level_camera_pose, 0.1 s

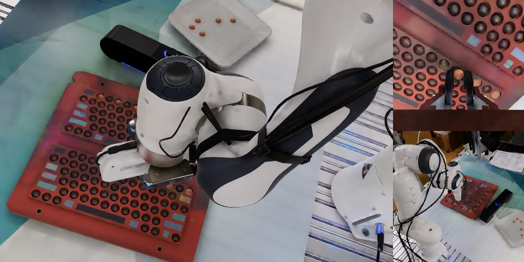R 41 699 271, 0 100 -2, 95 1 30, 14. Camera 733, 15 87 48, 98 -18 0
R510675318500600498595501530014

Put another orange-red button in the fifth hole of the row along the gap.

R509674318500600500596500529010
